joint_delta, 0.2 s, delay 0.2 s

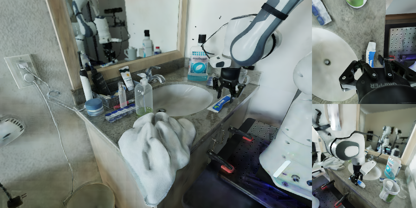R joints -19 -16 -13 -170 -24 156 -96, 285 -169 25, 1 -12 -99, -100 9 -2, 56. Camera 68 531 380, 60 -63 -50, -73 -69 -1

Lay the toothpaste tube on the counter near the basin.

R514327569539504294538501
